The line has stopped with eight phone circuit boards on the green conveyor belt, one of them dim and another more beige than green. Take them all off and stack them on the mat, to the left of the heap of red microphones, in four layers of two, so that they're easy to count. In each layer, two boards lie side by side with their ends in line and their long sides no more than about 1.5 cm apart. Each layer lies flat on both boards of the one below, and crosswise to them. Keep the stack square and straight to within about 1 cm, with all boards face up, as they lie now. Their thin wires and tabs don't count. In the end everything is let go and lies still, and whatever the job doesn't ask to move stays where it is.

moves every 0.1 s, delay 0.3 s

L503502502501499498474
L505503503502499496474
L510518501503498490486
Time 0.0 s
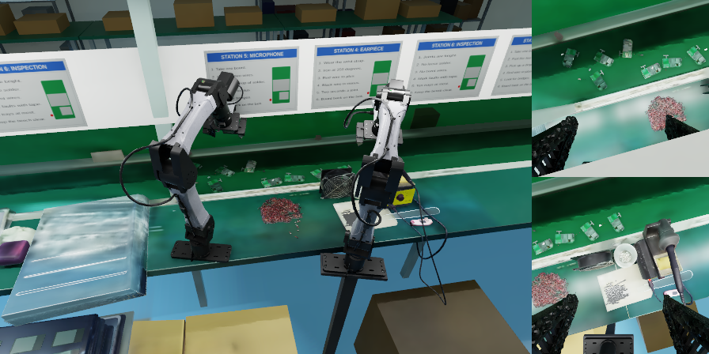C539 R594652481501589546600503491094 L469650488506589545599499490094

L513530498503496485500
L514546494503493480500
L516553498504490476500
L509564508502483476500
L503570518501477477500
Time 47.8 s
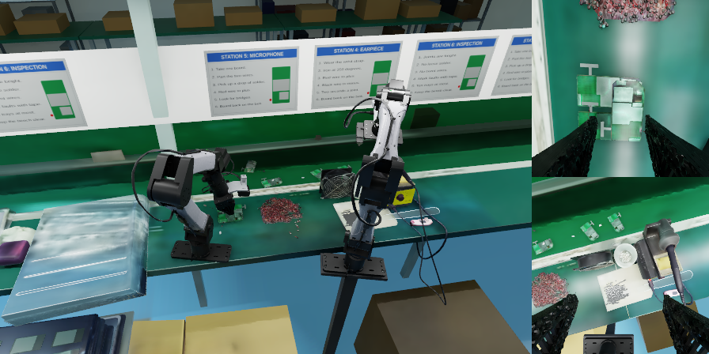C539 R594652481501589546600503491094 L462712466521598504523499403052

L435483550504448555540
L435479552509449557540
L438478552515450556523
L441477552519452556500
L445482554525452550500
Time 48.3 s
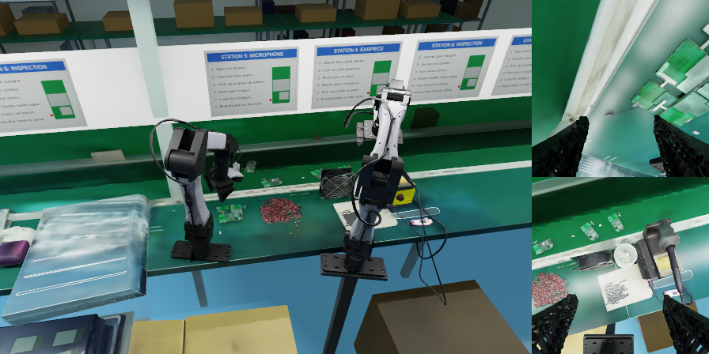C539 R594652481501589546600503491094 L450709483473596496568515428081

L448486556531452545500
L450493556536450531500
L454498556540450519500
L460500555542452505500
L465502555543454494500
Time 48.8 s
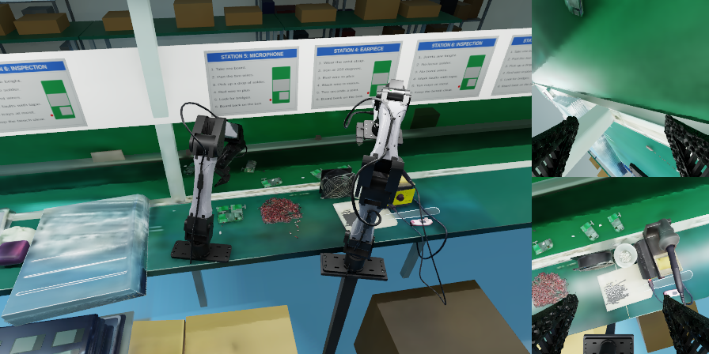C539 R594652481501589546600503491094 L440713509435575486576564490093

L471502553541458485500
L476505557541461479500
L479508554536468480500
L482512549531474482500
L487519535521483488500
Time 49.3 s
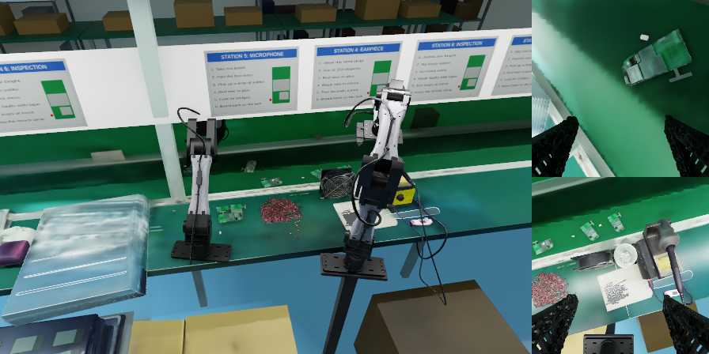C539 R594652481501589546600503491094 L428715535448585492560543568093

L490524527514489493500
L493527517507494498500
L494530509503497501500
L494529501499498502500
L494527495496499503500
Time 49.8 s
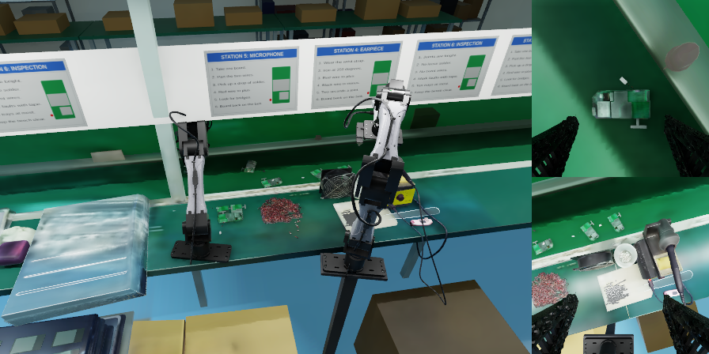C539 R594652481501589546600503491094 L421717550467594509542507591093

L493520496497499503500
L493515496497499503500
L493512497497499503500
L492510497498499503500
L492510497498499503500
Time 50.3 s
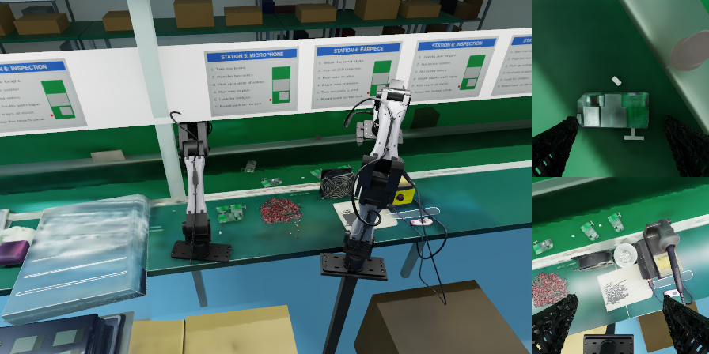C539 R594652481501589546600503491094 L422724551468594509541505591093

L492510497498499504500
L493509497497500503500
L494507497497500503500
L495503498498500503500
L496498499499500503500
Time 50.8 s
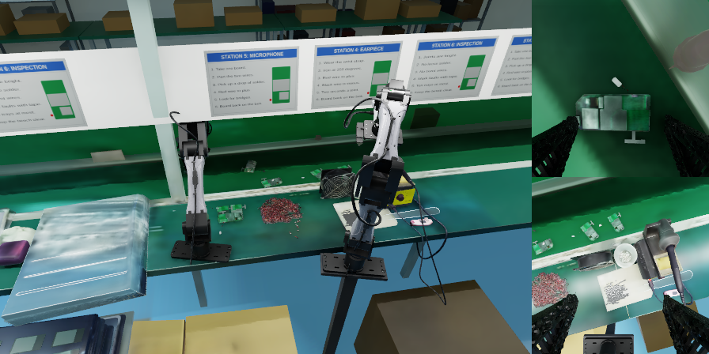C539 R594652481501589546600503491094 L421725551468594509540505592093

L497498499
L498499499
hold
hold
hold
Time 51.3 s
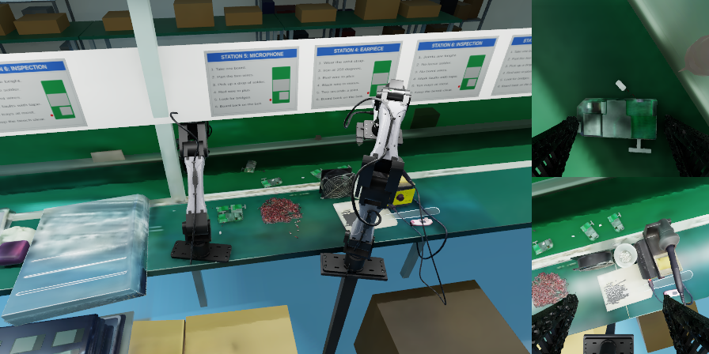C539 R594652481501589546600503491094 L420727551466594507539507592093

L501499501
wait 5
L500500502
L499502503501501500500
L499503502
L499504501
L499504498500502499500
L498504496500501498500
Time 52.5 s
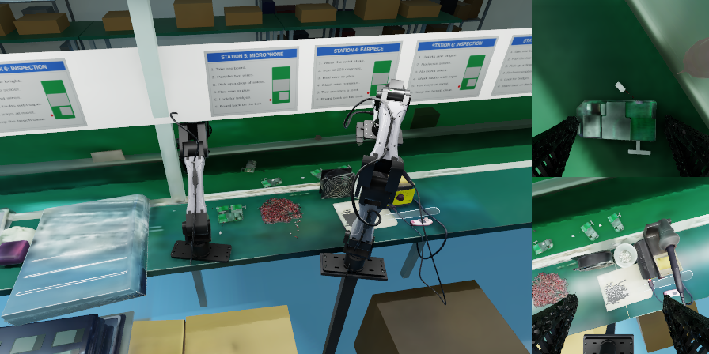C539 R594652481501589546600503491094 L420727551465593508539507592093

L497505494500501497500
L497504493501501496500
L496505492503501495500
L496506492505500493500
L496507490505500493500
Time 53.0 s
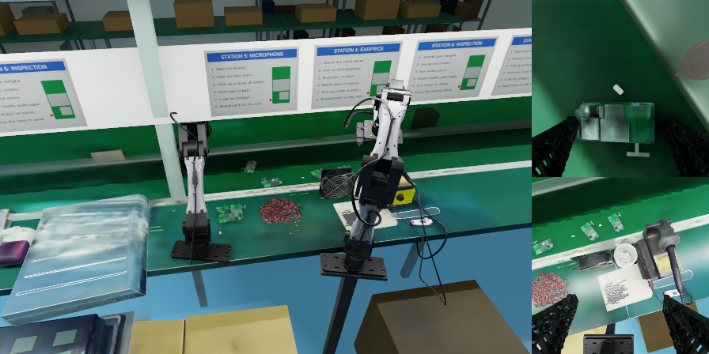C539 R594652481501589546600503491094 L419727551465593509541506591093

L496509487503500494500
L496509485500499494500
L496510483498499495500
L496511483496499496490
L496511483496499496490
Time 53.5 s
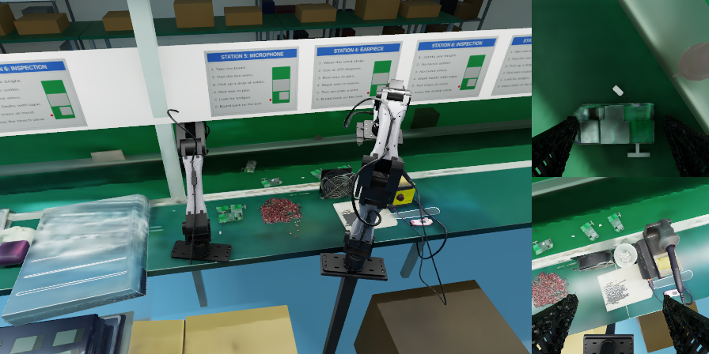C539 R594652481501589546600503491094 L419727551468593517542498591093

L496511484496498496494
L498511486496499496500
L497511486496499496500
L498511486496499496500
L498511486496499496494
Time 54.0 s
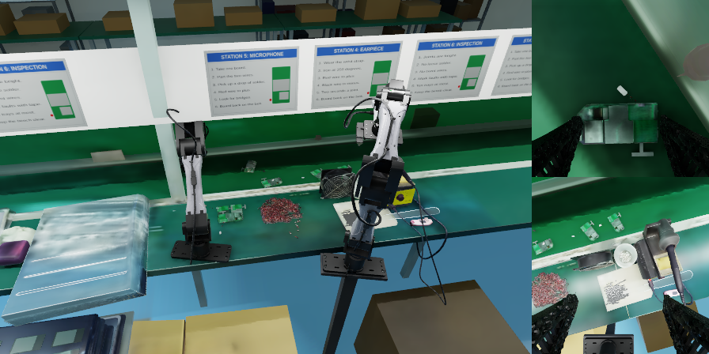C539 R594652481501589546600503491094 L419727550468593516542498591084

L497511485496499496494
L498510485496499496500
L499509484496499495500
L499504483495499496500
L499499481494498496500
L495487482495497500500
L491475482495496504500
L489465480497494518500
L490456482500493531500
L506459478505498539500
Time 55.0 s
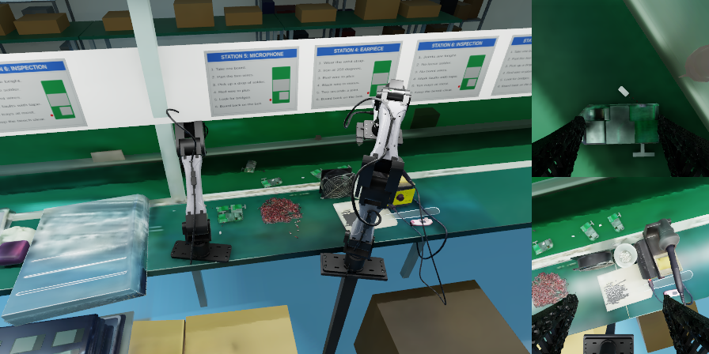C539 R594652481501589546600503491094 L418726549468594515541499591078

L526465474508503542500
L544474461508513528500
L550479456509518513500
L554475442504524496500
L560473436498528485500
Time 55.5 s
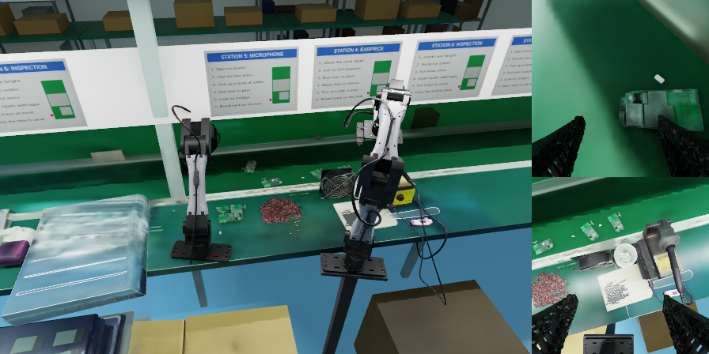C539 R594652481501589546600503491094 L421726537438578508540522589078

L566474432494533477500
L573480429490537472500
L572486425488540472500
L569491421486542474500
L561495427488540478500
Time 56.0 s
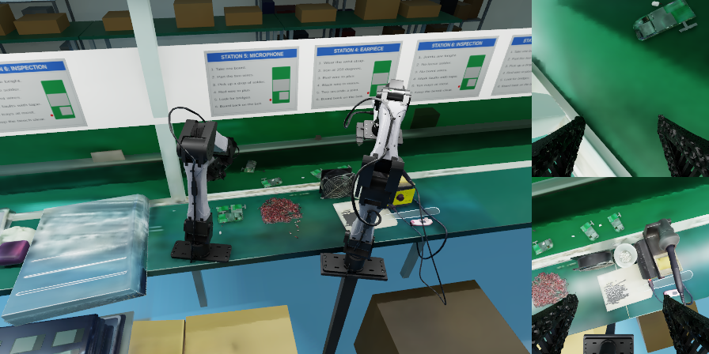C539 R594652481501589546600503491094 L442718508448582525567522570078

L554498435490537481500
L540505452494528486500
L530511464496521489500
L518517476497513493500
L512519484498508494500
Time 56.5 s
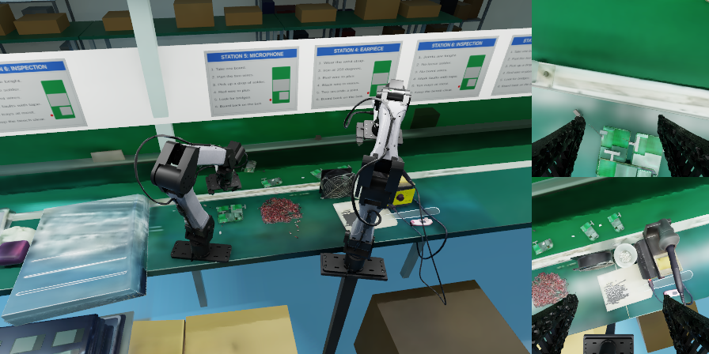C539 R594652481501589546600503491094 L462711483485593535595504530078

L509516491500505495500
L508513494500503495500
L509508496501503495500
L509505496501503495500
L509503496501503495500
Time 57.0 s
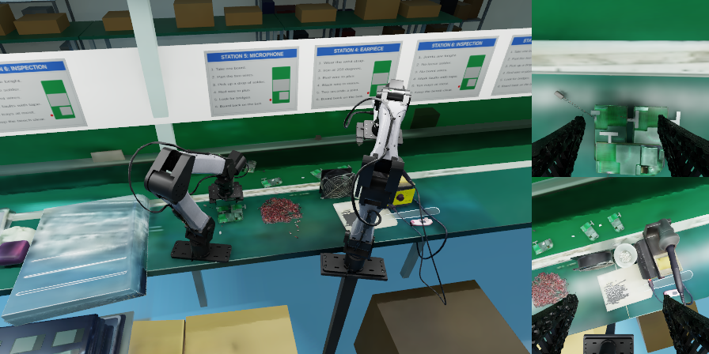C539 R594652481501589546600503491094 L465716475491595530598503518078

L509503496501503495500
L509503496501503495500
L509503496501503495500
L508501497501503496500
L506498500502502496500
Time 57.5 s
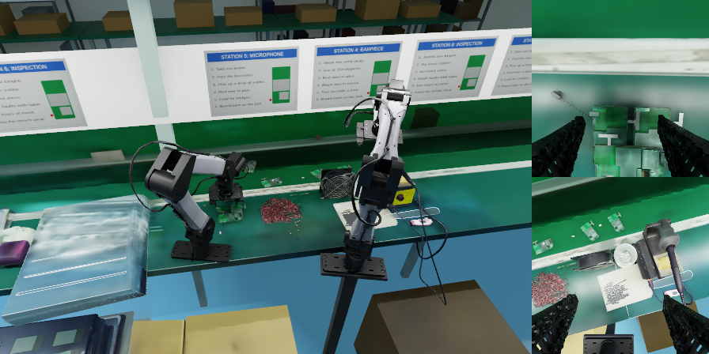C539 R594652481501589546600503491094 L465718475491595530598503518078

L504497502502501497500
L501499501
hold
hold
hold
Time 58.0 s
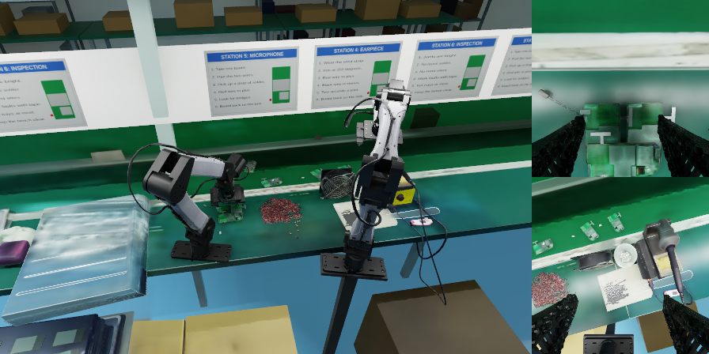C539 R594652481501589546600503491094 L467718474496595531599499515078

hold
hold
L498497498499499501515
L497495496498499502515
L494490498498497503509
L490485501499495505500
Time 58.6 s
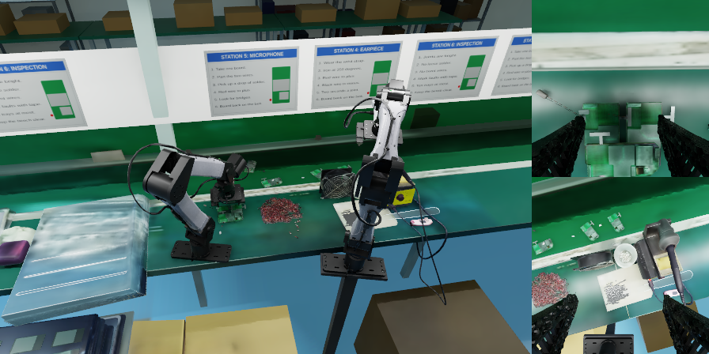C539 R594652481501589546600503491094 L467718474497595531599498515081

L479482516499485510500
L467480530500475516500
L451484546499464524500
L439488553498458531500
L434490556497459535500
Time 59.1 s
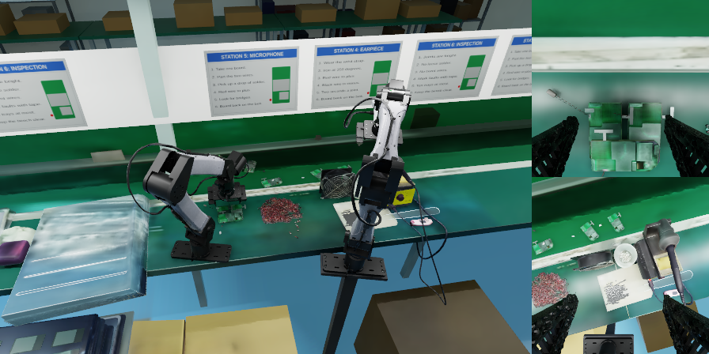C539 R594652481501589546600503491094 L466715476492595530598502520093

L434490555496462538500
L436492554495468536500
L438494552493471534500
L442498551494474522500
L447502552496476512500
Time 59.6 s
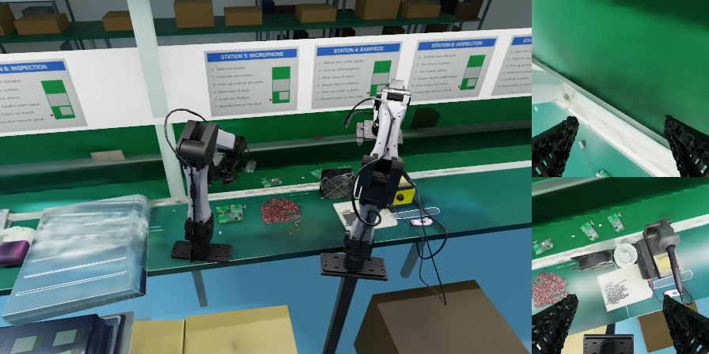C539 R594652481501589546600503491094 L451716504453587514574530560093

L452500553502480495500
L458500556508482482500
L464501547511487476500
L471505541512491474500
L481518525507496481500
